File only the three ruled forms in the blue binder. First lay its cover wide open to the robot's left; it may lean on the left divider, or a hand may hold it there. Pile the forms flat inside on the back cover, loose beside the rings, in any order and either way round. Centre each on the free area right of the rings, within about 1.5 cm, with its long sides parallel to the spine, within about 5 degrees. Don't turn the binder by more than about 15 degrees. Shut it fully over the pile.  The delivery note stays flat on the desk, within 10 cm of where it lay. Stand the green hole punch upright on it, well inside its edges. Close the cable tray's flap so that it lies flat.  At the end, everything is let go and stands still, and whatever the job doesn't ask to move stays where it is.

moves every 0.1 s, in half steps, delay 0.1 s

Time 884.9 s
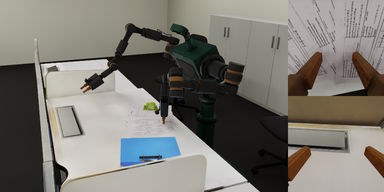C520 R386668750421550465459499591072e473565802 L527695673500600500502500600038e536598601

L497516501500496500495
L499516502
L501508503
hold
L500500500500500500466
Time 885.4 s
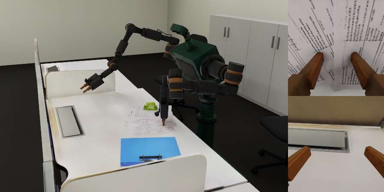C520 R386668750421550465459499591072e473565802 L527698674500600500500500600035e536600602

L500500500500500500466
L500500500500500500476
L501500498500500500487
L500500500500500500493
L500500500500500500493
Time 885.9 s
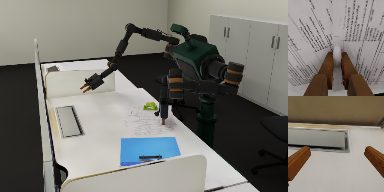C520 R386668750421550465459499591072e473565802 L527698674500600500500500600008e536600602

L500500500500500500493
L500488500
L500476500
L498470499
L498472499
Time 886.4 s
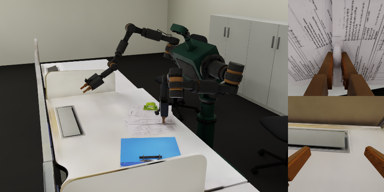C520 R386668750421550465459499591072e473565802 L527695674501600500499500600008e536599602

L498472499
L500476500
L499488502
hold
hold
